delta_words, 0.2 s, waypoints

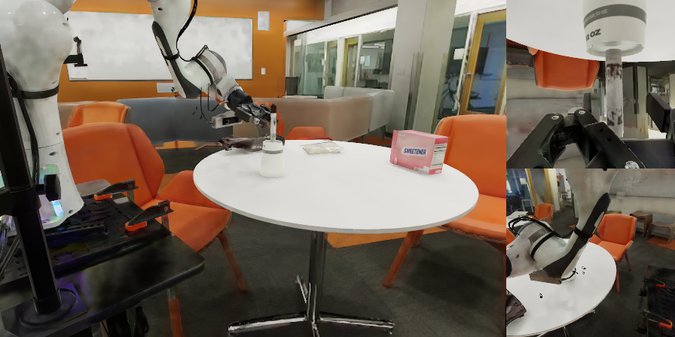R 53 161 996, 70 42 -59, 65 0 76, 59. Camera 328, 0 30 95, 100 0 0

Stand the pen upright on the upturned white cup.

R left 22 up 6 away 16 cw 1 open 1
